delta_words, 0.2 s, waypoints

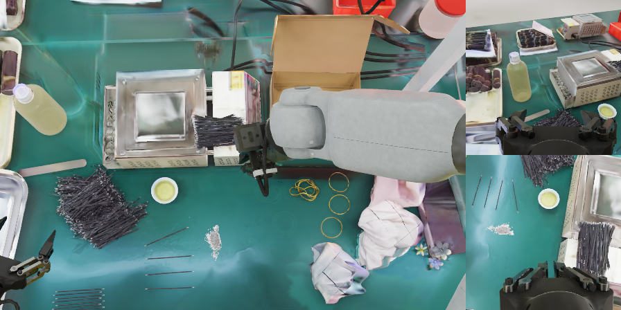R 19 1070 243, -26 96 0, -24 -6 97, 12. L -350 997 119, 22 57 79, 96 1 -27, 89. Camera 1212, 0 97 24, 100 0 0

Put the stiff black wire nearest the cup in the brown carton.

R left 22 down 7 near 18 tipnear 1 ccw 2 close 1
